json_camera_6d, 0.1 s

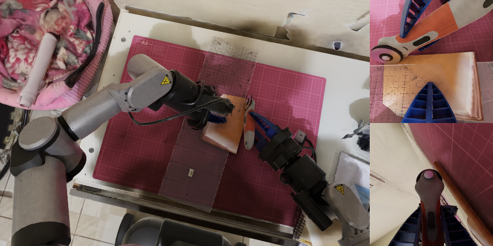R 177 -10 853, -58 -72 38, -29 62 73, 28. L 104 -10 890, 67 37 64, -32 93 -20, 0. Camera 891, 1 -21 -98
{"right": {"position": [0.177, -0.010, 0.853], "rotation": [0.763, -0.306, 0.569, -0.295, 0.619, 0.728], "gripper": 0.028}, "left": {"position": [0.104, -0.010, 0.890], "rotation": [0.669, 0.073, -0.740, -0.317, 0.928, -0.196], "gripper": 0.000}}

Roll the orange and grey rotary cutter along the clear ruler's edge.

{"right": {"position": [0.177, -0.013, 0.853], "rotation": [0.762, -0.303, 0.572, -0.297, 0.621, 0.725], "gripper": 0.000}, "left": {"position": [0.104, -0.010, 0.890], "rotation": [0.669, 0.073, -0.739, -0.317, 0.928, -0.196], "gripper": 0.000}}
